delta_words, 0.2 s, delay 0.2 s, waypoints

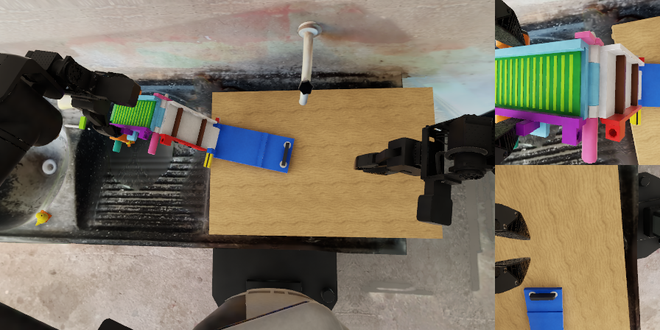R 209 730 78, -41 91 -4, -90 -39 19, 23. L -363 716 221, 9 100 -3, -22 -1 -98, 87. Camera 890, -9 99 12, 100 9 0

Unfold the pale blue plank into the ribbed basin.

R right 0 tipaway 1 open 1 L left 9 down 7 away 4 tipaway 1 tipleft 2 close 40
